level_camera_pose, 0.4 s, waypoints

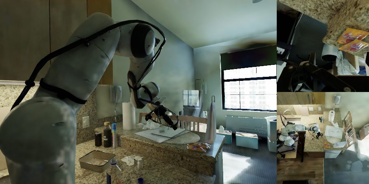R 221 220 830, 61 78 -14, 12 9 99, 88. Camera 490, 0 -1 100, 100 2 0
R555555457561578486512509599088

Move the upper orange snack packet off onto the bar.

R580579474563574476535500594088
